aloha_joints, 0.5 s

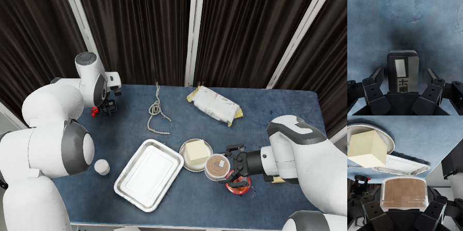R joints 8 1 -19 -152 64 112 -16, 367 -137 158, -2 85 -53, -100 -2 1, 75. L joints 11 42 -5 -100 6 142 27, 657 315 23, 0 0 -100, -94 -34 0, 70. Camera 68 -2 1124, 45 2 -89, 5 -100 0
[0.187, 0.734, -0.092, -1.747, 0.100, 2.470, 0.480, 0.83, 0.140, 0.020, -0.330, -2.652, 1.120, 1.962, -0.278, 0.88]

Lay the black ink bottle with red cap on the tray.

[0.187, 0.735, -0.091, -1.745, 0.103, 2.471, 0.478, 0.36, 0.140, 0.020, -0.330, -2.652, 1.120, 1.962, -0.278, 0.41]
